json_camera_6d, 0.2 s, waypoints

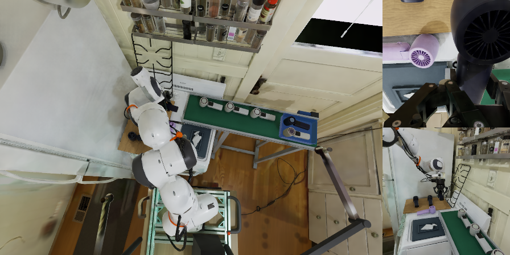R -144 -132 1085, 34 40 85, 31 -90 30, 39. Camera 1152, -1 -31 -95
{"arm": {"position": [-0.144, -0.132, 1.085], "rotation": [-0.889, -0.164, 0.428, 0.311, -0.902, 0.300], "gripper": 0.039}}

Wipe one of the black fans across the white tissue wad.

{"arm": {"position": [-0.114, -0.097, 1.063], "rotation": [-0.892, -0.174, 0.417, 0.314, -0.902, 0.297], "gripper": 0.000}}
